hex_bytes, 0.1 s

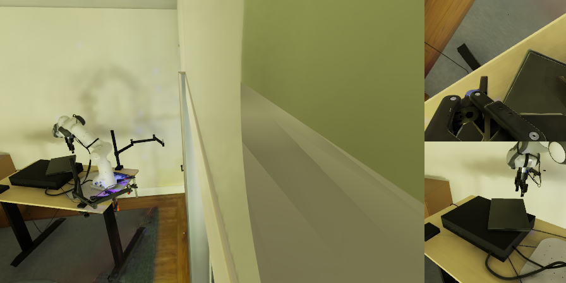R -1495 1098 2176, -7 100 0, 72 5 -69, 75. Camera 1154, 0 41 91, 100 0 0

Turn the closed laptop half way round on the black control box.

83682D8557CE805778188
